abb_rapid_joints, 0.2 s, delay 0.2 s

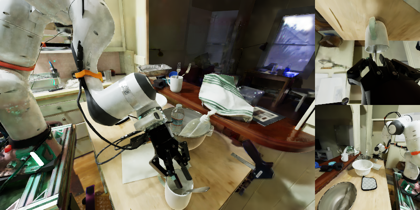R joints 21 27 -61 -129 -96 165 142, 452 -428 123, 14 -79 -60, 99 17 0, 34. Camera 282 -588 473, 40 79 -46, 90 -43 3
MoveAbsJ [20.6,27.4,-61.0,-129.0,-95.9,165.2,142.3], vmax, fine, tool0;
g_MoveTo 34.4;

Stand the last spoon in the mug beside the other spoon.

MoveAbsJ [29.8,17.7,-66.4,-134.7,-92.8,158.3,135.8], vmax, fine, tool0;
